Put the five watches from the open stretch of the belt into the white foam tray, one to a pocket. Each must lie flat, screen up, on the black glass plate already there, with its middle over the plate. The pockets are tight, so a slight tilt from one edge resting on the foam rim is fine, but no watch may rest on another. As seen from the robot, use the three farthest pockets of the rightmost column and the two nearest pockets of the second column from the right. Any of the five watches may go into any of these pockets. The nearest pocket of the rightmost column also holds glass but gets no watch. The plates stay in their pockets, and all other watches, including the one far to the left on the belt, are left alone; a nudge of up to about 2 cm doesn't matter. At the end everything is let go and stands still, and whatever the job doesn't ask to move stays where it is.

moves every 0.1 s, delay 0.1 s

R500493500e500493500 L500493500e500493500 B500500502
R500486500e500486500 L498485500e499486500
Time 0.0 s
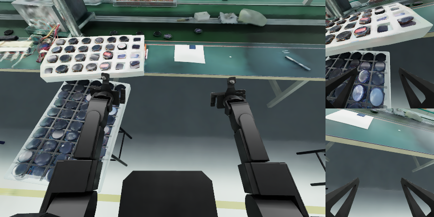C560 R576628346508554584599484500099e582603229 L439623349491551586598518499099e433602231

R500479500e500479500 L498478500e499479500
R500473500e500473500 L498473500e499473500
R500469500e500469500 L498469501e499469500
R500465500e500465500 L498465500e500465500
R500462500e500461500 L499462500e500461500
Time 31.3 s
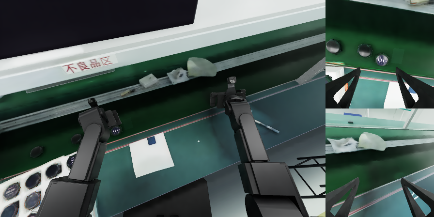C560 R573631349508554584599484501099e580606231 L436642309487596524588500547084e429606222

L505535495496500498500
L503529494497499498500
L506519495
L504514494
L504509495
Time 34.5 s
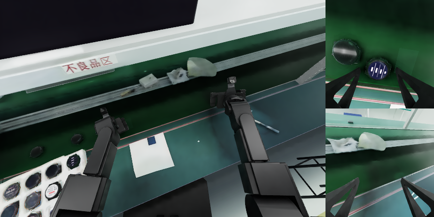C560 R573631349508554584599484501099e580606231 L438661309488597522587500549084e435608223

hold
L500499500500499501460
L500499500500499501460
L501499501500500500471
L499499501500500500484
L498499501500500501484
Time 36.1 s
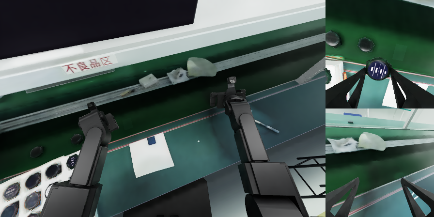C560 R573631349508554584599484501099e580606231 L434641300487597521585500552058e429605216

L468493436500497501490
L469493439501497501490e475470437
L469493438501497501490e476464436
L469493443
L474495449500498501490
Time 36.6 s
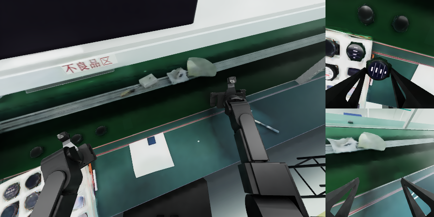C560 R573631349508554584599484501099e580606231 L419641269486597519582500558058e420594186

L480500461
L483505466
L489509478
L492513484
L497512491
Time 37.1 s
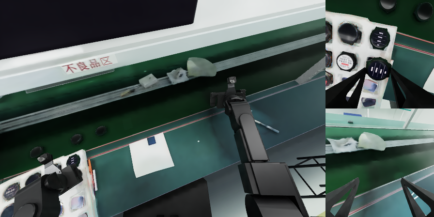C560 R573631349508554584599484501099e580606231 L412643255485597521581500558058e419583170

L498509492
L500505494
L500503495
L501501495
L501501496
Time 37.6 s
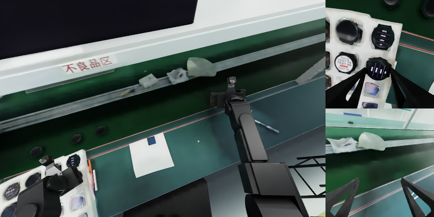C560 R573631349508554584599484501099e580606231 L411646254484597521581501558058e419583169

L501501496
L501501496
L501500496
L500500496
L500500498
hold
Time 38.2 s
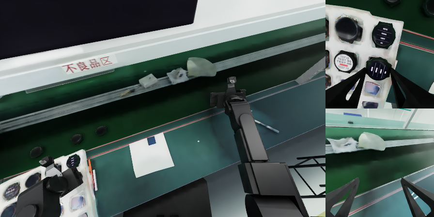C560 R573631349508554584599484501099e580606231 L411646253485597520581501558058e419583169

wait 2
L500502499
L500504498
L500506497
L500506497
L500504498
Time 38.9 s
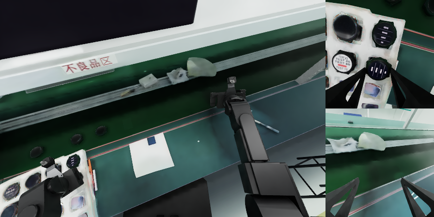C560 R573631349508554584599484501099e580606231 L411648252485597520581500558058e420583169

L501503499
hold
hold
hold
hold
L500499501500500499514
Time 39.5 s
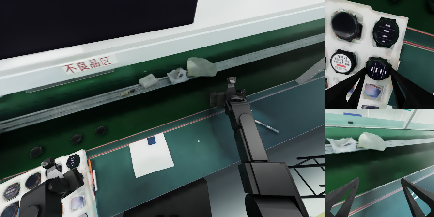C560 R573631349508554584599484501099e580606231 L411649252485597520581501559058e420583169

L500499501500500499512
L499499501500500500510
L499499501
L498499501
L499499500
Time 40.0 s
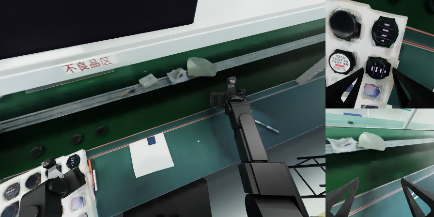C560 R573631349508554584599484501099e580606231 L411649252486597520581500559068e420583169

L499492500
L500485500
L501475513502502501515
L501467523502504502515
L503473544503509502509
L508481563505513501500
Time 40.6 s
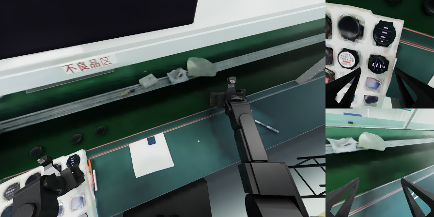C560 R573631349508554584599484501099e580606231 L411643254487598516582502558082e417584172

L509489574504515500500
L508495573501515501500
L506499574501514502500
L507500574501514501500e477506574
L505510562499513501500e481500564
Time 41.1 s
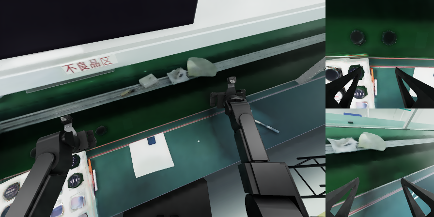C560 R573631349508554584599484501099e580606231 L417639290493597524593498535082e408593201

L501518552499512502500
L501531530498507500500
L501538514498505500500
L503534503497502499500
L504528499497500499500
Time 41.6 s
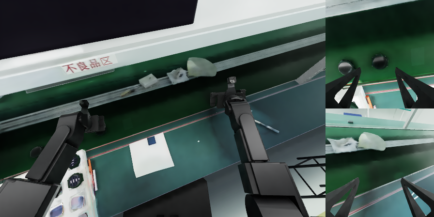C560 R573631349508554584599484501099e580606231 L417649308494597525598501520082e404594221

L504514503
L503508502
L504503502
L504501502
L505499503
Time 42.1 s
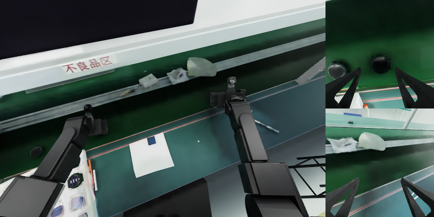C560 R573631349508554584599484501099e580606231 L417656308494597524598501520082e405595221

L505499503
L505499503
L505499503
L504499502
hold
hold
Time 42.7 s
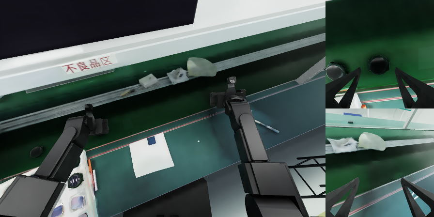C560 R573631349508554584599484501099e580606231 L418656308495597524598500520082e406595222

hold
L500503501
L500507502
L500510501
L500510500
L500508499
L500505499
